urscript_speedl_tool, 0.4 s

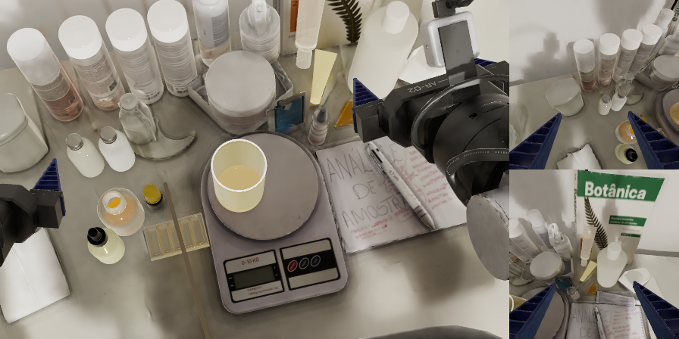R 162 651 334, -26 57 78, 95 0 32, 103. L -264 677 236, 6 58 81, 100 0 -7, 89. Camera 885, 0 95 32, 100 0 0

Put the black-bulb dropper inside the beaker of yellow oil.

speedl(in_tool([0.000, 0.000, 0.000, 0.00, 0.00, 0.00]), a=5) # right
rq_move(0) # right
speedl(in_tool([-0.197, 0.104, -0.049, -0.54, -0.06, 0.40]), a=5) # left
rq_move(142) # left
